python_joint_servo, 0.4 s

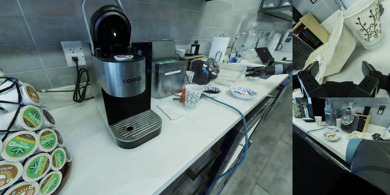R joints -246 -29 55 -124 -19 -44, 675 -613 68, 88 35 -32, 10 -80 -59, 85. Camera 364 613 353, 72 -50 -48, -57 -82 0
arm.servo_j([-4.294, -0.499, 0.955, -2.156, -0.329, -0.772])
arm.gripper.move(0.085)

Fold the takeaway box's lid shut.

arm.servo_j([-4.267, -0.463, 0.926, -2.283, -0.331, -0.633])
